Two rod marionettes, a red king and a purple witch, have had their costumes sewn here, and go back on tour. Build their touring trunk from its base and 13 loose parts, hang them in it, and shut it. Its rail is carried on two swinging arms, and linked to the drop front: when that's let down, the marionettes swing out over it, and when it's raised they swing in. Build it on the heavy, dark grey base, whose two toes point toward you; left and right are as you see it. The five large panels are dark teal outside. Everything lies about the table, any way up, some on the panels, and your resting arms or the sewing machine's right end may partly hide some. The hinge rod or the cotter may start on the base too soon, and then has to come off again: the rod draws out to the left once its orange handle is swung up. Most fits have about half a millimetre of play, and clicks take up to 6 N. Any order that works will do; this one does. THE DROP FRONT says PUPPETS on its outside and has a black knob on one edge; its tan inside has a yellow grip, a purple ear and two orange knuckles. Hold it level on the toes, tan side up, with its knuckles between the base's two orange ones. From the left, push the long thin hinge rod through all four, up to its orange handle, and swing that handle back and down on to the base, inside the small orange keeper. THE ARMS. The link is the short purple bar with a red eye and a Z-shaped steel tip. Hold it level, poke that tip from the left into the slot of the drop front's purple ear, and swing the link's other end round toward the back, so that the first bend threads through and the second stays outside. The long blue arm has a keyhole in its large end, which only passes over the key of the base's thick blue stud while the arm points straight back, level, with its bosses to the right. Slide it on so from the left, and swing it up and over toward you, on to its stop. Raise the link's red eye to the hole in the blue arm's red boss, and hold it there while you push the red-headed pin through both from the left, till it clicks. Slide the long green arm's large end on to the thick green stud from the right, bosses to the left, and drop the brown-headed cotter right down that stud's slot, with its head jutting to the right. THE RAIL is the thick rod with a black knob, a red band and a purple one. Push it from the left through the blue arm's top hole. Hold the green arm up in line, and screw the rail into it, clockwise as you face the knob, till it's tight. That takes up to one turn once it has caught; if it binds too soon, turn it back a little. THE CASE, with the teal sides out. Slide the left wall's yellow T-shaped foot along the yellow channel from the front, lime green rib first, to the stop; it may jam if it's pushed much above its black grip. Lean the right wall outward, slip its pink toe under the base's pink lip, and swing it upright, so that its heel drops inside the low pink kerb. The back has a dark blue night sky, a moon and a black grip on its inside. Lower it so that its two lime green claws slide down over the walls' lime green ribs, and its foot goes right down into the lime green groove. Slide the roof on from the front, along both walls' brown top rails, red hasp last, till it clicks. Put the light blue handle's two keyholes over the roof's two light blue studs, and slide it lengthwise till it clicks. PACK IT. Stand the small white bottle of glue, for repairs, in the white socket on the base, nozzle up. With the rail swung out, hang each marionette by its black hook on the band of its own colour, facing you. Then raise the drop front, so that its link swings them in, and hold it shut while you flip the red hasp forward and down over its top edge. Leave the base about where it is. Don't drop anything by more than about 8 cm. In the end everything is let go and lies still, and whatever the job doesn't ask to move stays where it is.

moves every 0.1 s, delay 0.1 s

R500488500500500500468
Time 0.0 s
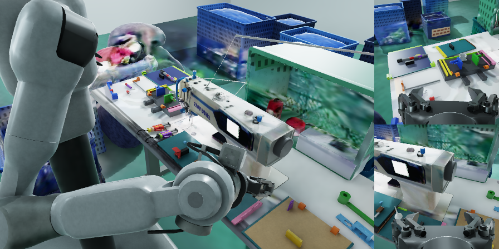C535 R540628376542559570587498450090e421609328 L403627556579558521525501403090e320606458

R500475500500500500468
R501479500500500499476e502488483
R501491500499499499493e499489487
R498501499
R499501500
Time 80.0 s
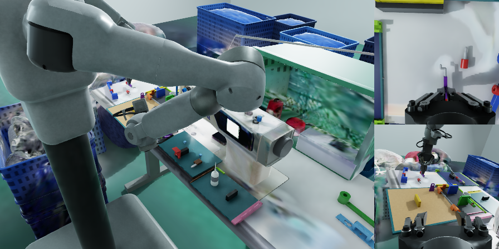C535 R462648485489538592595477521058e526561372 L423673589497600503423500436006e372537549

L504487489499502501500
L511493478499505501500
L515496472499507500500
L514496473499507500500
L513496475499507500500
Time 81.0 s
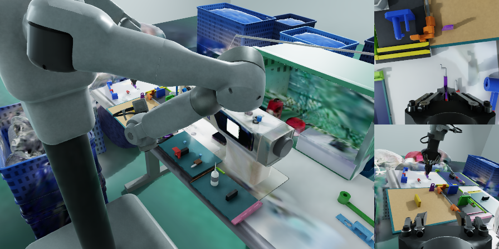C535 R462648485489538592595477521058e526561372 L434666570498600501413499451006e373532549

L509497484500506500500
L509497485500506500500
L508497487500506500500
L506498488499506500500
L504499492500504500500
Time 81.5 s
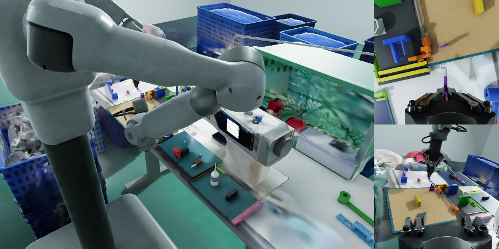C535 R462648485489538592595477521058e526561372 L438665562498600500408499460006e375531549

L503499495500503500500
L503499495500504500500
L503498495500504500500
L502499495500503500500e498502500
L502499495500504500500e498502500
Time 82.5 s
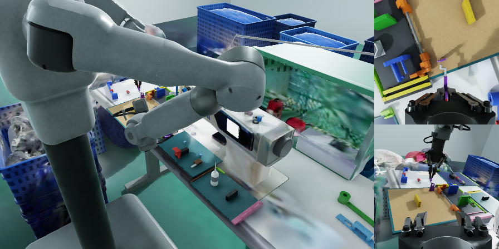C535 R462648485489538592595477521058e526561372 L442664557499600499404499472007e376530549

hold
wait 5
L500500499500500500507
L500500498
L500500498
L500500499
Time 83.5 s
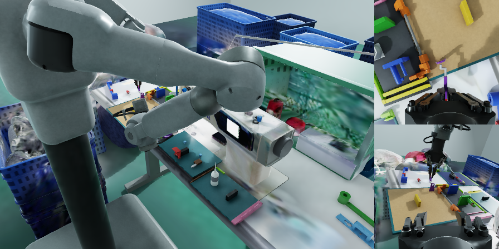C535 R462648485489538592595477521058e526561372 L442664556499600499404499473007e376530549

L501500499
L501500498500501500500
L502500497
L502500496
L503500496500503500500
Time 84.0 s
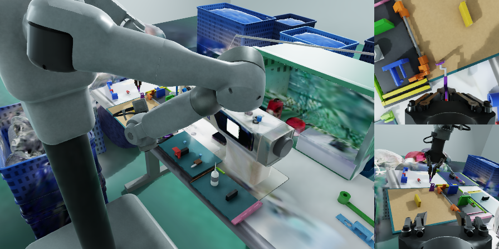C535 R462648485489538592595477521058e526561372 L442664556499600499403499474007e376530549

L504500497500505500500
L503500498500503500500
hold
hold
hold
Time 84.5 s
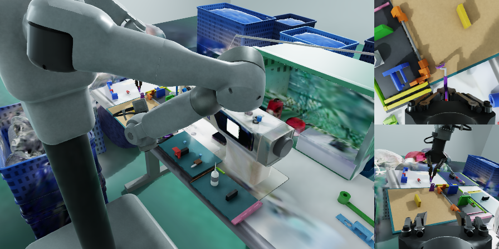C535 R462648485489538592595477521058e526561372 L443664555499600499402499478007e377530549

L503500500501505500500
L505500501501510501500
L506500500500513501500
L505500502500512500500
L505500502501512500500
L506500501501513499500
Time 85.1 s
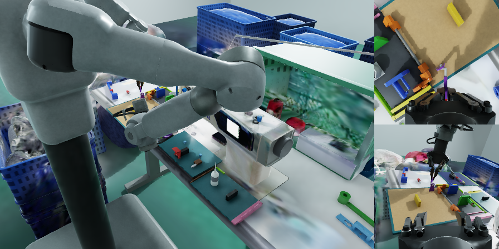C535 R462648485489538592595477521058e526561372 L445664554498600500400498496007e380529548

L506500500501513499500
L505500500501513499500
L506499499502515498500
L507499498503517497500
L507498497504518496500
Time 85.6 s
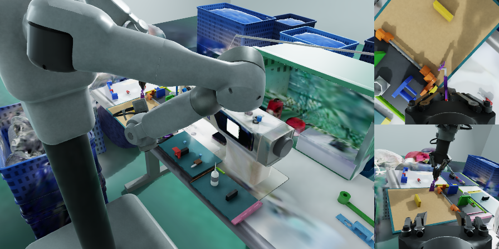C535 R462648485489538592595477521058e526561372 L448664555501600503402500522007e382527548

L508498497504518496500
L507498496504518496500
L507498496505518496500
L507498495505517496500
L507497495505517497500
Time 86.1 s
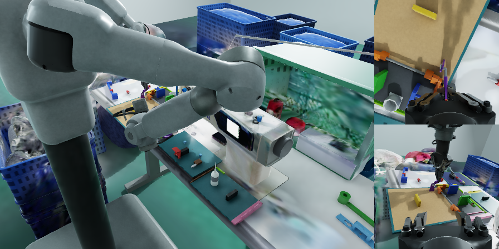C535 R462648485489538592595477521058e526561372 L452663554509599510414503550007e381525548

L506498495504516499500
L504499495502514501500e500500500
L504500495502514501500e501500500
L504500495502513501500
L501501496501508501500
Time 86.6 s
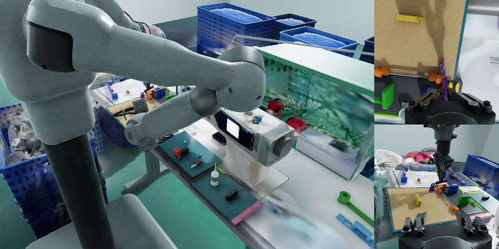C535 R462648485489538592595477521058e526561372 L455662552514598514431500572007e381524548

L501502497496503505500
L500504499492500510500
L501504502494500508500
L502502502498500503500
hold
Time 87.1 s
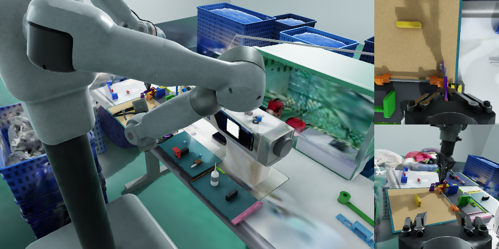C535 R462648485489538592595477521058e526561372 L455663550505600506437498577007e388523547

hold
hold
hold
L500501499500500500514
L500501500500500500507
hold
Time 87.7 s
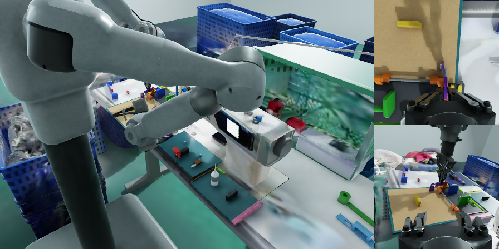C535 R462648485489538592595477521058e526561372 L455663550505600506436498577012e388523547

hold
hold
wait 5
L499490499500500500507
L499480499500500500507
L499473499500500499506
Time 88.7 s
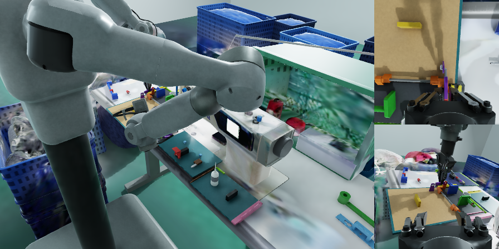C535 R462648485489538592595477521058e526561372 L455661550505600506437498577017e387522547

L498474499
L486487502501507501500
L476499506502515503500
L468507506502517504500
L471506506502518503500e491490498
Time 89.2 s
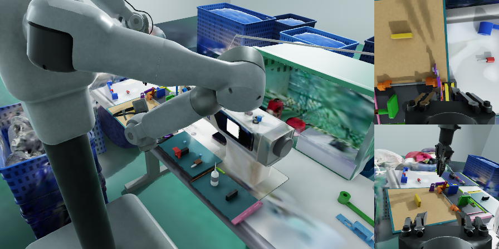C535 R462648485489538592595477521058e526561372 L451654551504600508446496584021e381518546

L472505506502518503500e495486496
L472504508502518504500
L473505506502518504500
L473505506502517503500e502486495
L474505504501517504500e509482494
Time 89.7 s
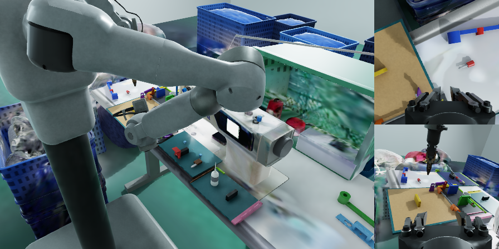C535 R462648485489538592595477521058e526561372 L436658555502599511480490597021e377513545

L475503507502518504500
L476504507502518504500
L476504505501518504500e509488495
L478504505501518504500e513488495
L479503507502518504500
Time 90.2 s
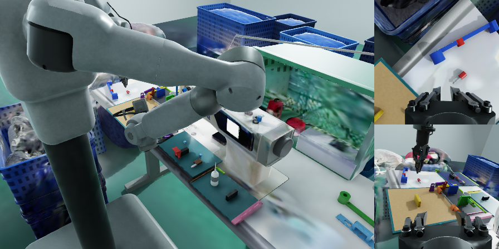C535 R462648485489538592595477521058e526561372 L425660557500599513514487598021e380508543

L479504505502517504500
L480503504501517505500
L481503504501518505500
L483502505501518504500
L483503504501518505500
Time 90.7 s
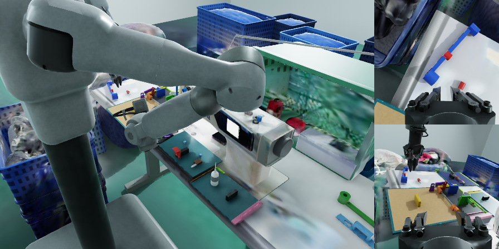C535 R462648485489538592595477521058e526561372 L415662560497599517546486588021e386504541

L483502503501518505500
L485503502500518505500
L484503501500516505500
L490502501500510504500
L491502502500509503500
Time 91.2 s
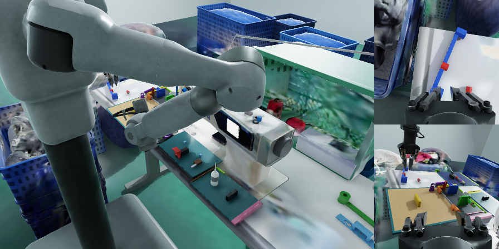C535 R462648485489538592595477521058e526561372 L409663562495598519571490570021e392503540

L492502501500511503500
L491501502501511504500
L493501502501511504500
L493502501500512504500
L493502500500510503500
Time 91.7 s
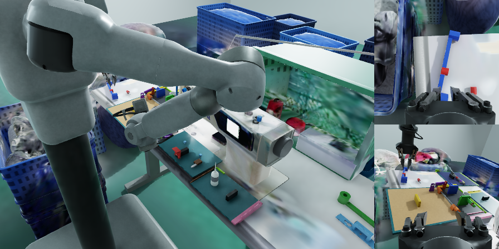C535 R462648485489538592595477521058e526561372 L406664563493598521584494554021e397503538

L494501501500512504500
L495501500500516505500
L496501500500510503500
L497500499
L497500499
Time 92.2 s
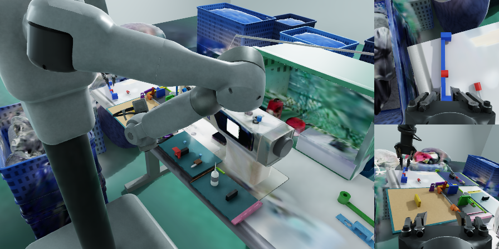C535 R462648485489538592595477521058e526561372 L404664563492597523593499537021e403503537

L498500499
hold
hold
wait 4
L499510501
L499518502499500500500
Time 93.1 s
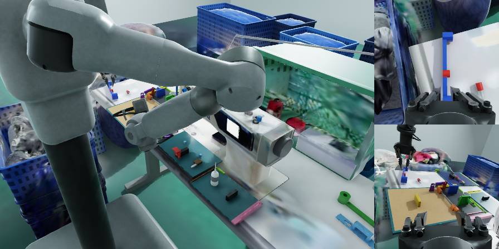C535 R462648485489538592595477521058e526561372 L403665563492597522593499537021e403504537

L498520502
L501512503
L501510502
L501510502
L500510502
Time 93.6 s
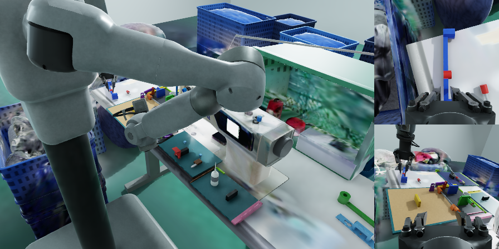C535 R462648485489538592595477521058e526561372 L403671564492597521593499537021e404510539

L500508503
L500507503
L500506502
L501506502
L501506502
